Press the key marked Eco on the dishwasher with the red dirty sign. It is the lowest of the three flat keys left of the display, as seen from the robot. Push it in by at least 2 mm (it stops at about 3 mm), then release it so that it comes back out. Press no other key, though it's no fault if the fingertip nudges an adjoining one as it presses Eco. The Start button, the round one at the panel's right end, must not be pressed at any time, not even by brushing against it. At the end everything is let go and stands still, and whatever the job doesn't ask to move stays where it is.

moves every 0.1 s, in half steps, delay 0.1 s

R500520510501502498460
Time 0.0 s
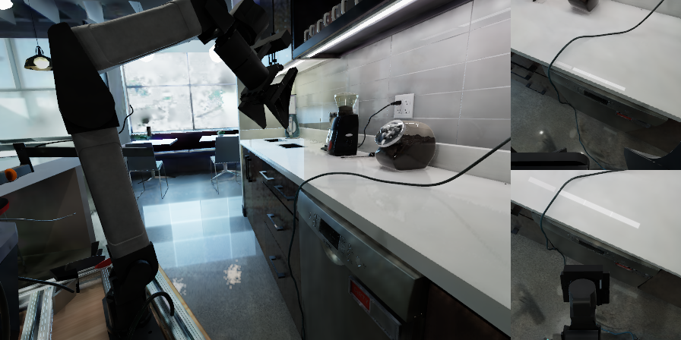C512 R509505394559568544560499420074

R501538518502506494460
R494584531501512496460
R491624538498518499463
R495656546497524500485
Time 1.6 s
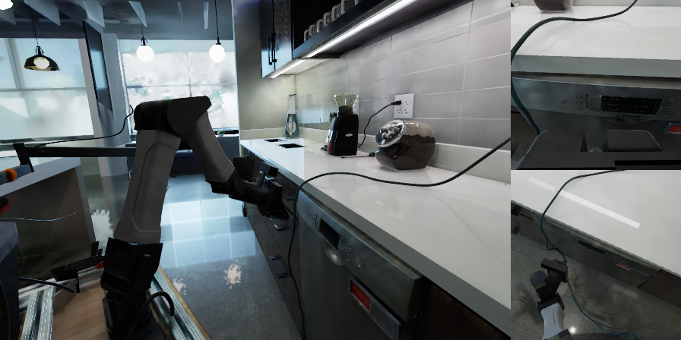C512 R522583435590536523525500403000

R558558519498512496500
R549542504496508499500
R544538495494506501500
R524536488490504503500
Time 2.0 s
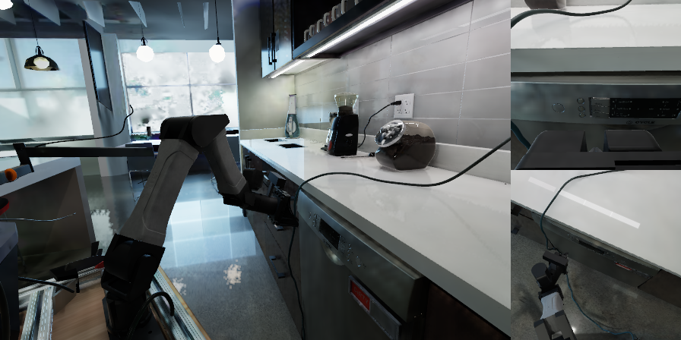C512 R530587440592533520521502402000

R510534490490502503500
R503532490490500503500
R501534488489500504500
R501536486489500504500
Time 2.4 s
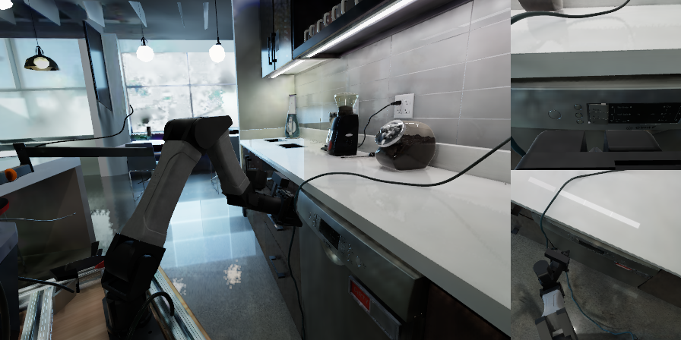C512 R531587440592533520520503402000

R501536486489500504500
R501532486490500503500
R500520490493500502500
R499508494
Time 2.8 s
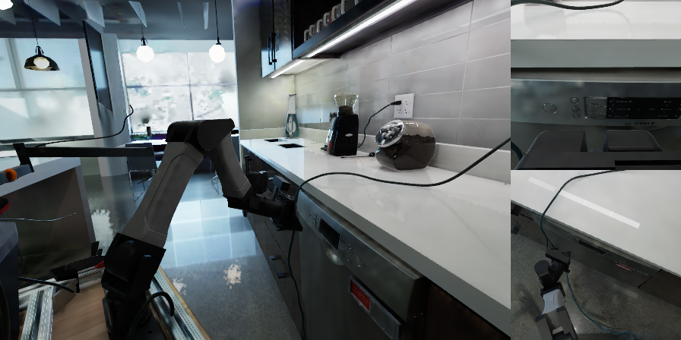C512 R532591439592535518520499402000

hold
hold
R512504501
R525504504
R537506508
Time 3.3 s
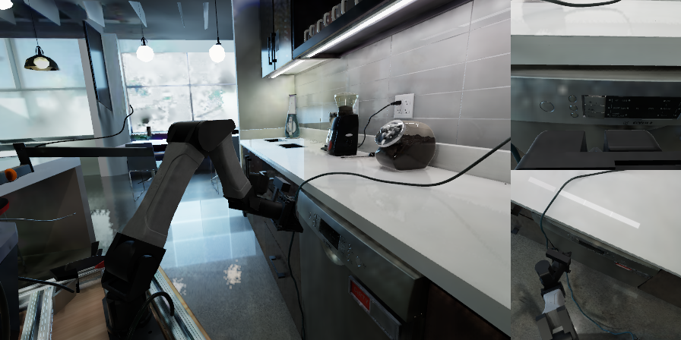C512 R533592438592535518519498402000

R542504511
R536504515
R534504515
R525502514
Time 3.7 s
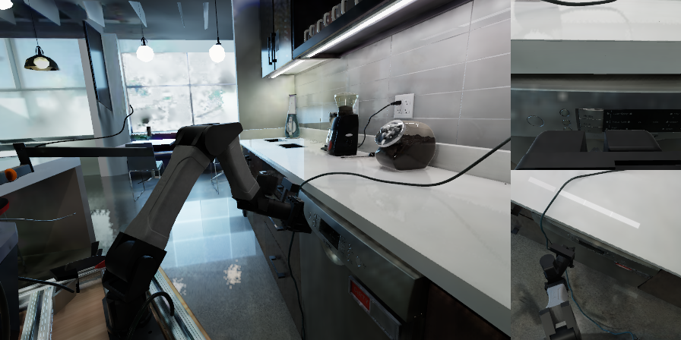C512 R539592439592535517518498402000

R518500513
R512500511
R509500512
R510500510
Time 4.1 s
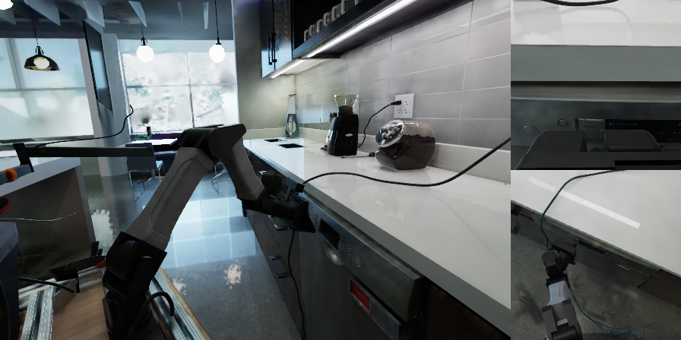C512 R542593440592535517519498402000

R510500507
R510500507
R511500508
R511500508
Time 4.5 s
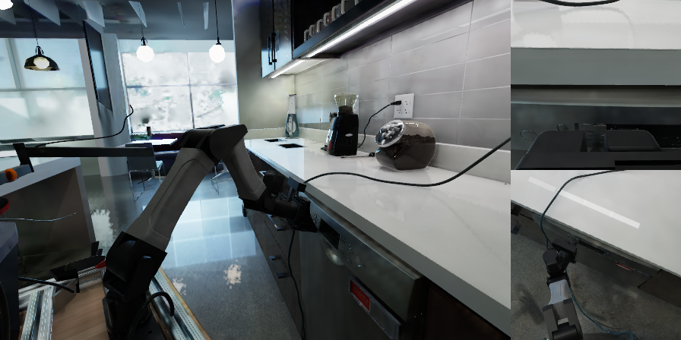C512 R544593440592535517519498402000

R514500508
R511500508
R511500508
R510500507
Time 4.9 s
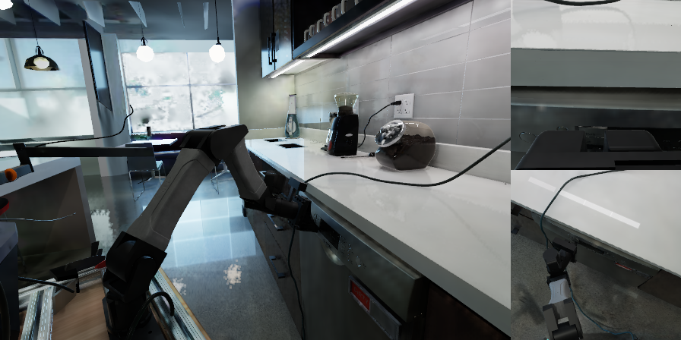C512 R544593440592535517520497402000

R510500507
R510500507
R510500507
R510500507
R510500507
R510500507
R510500507
R510500507
R510500507
R510500507
R498500506
R486500502
R461498498
R439496492
R414486485504500501540
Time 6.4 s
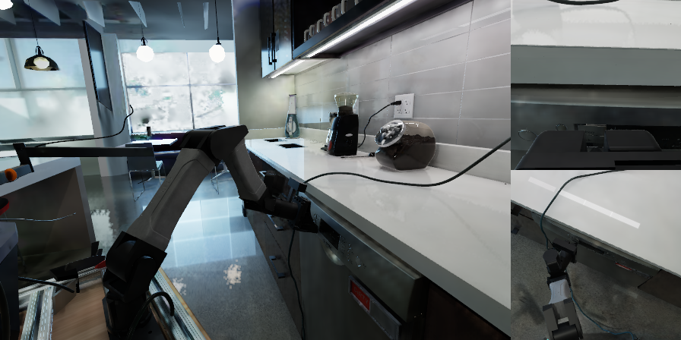C512 R541596438591537517520495402000

R402458494510500497540
R410434503515502494540
R423428500516504492540
R444442495515506494526
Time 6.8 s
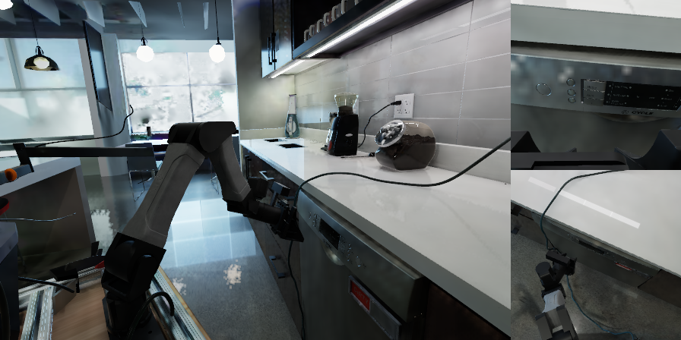C512 R527594437590538519523494403061

R457458490512508494514
R473470492511506496500
R482472494508506496500
R487472498510504497500
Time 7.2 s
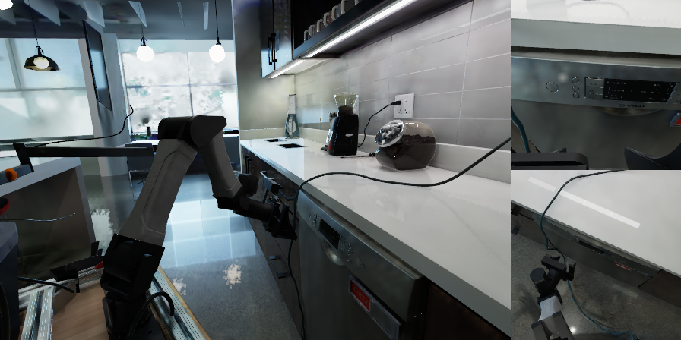C512 R523592436591537518521495402075

R489468502510504497500
R489470502510502497500
R488468503510502497500
R490474503508502496500
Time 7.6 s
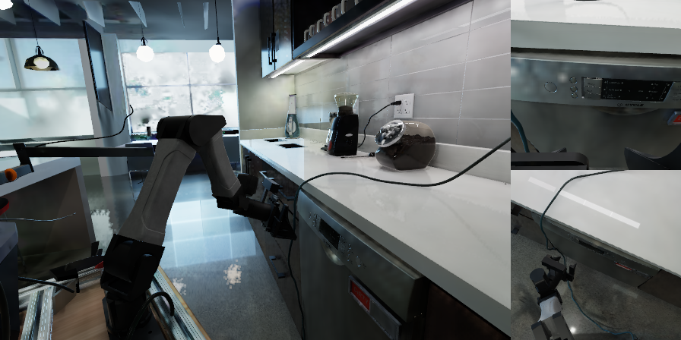C512 R522591435591537517520496402075

R493486502
R497500498
R500504497
hold
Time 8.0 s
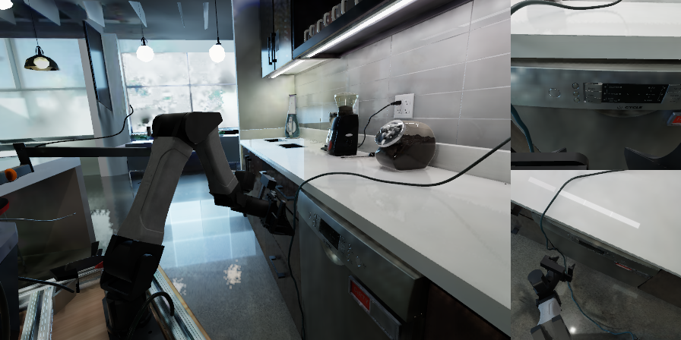C512 R521588436592535518519498402075

hold
hold
hold
hold
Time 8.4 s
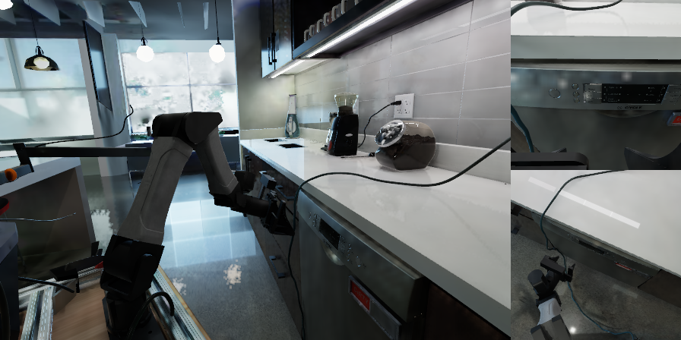C512 R521588436592535518519499402075

hold
hold
hold
hold
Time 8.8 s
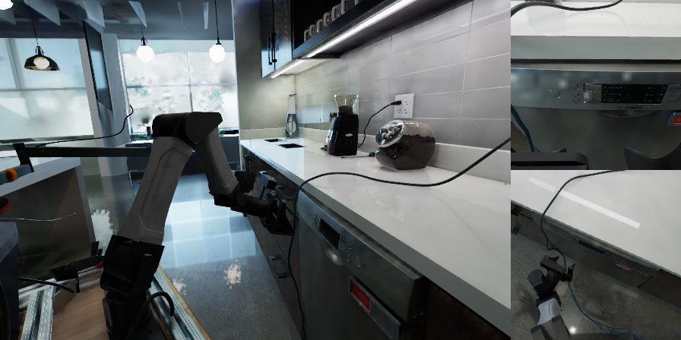C512 R521588436592535518519499402075

hold
hold
hold
hold
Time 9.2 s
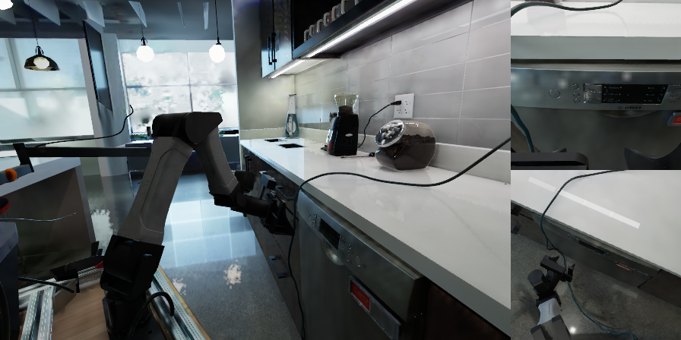C512 R521588436592535518519499402075

hold
hold
hold
hold
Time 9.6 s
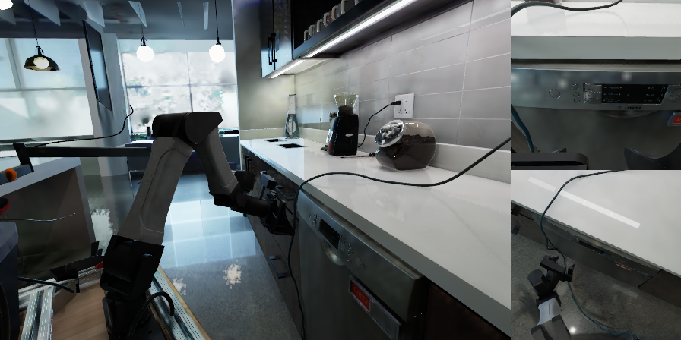C512 R522588436592535518519499402075

done
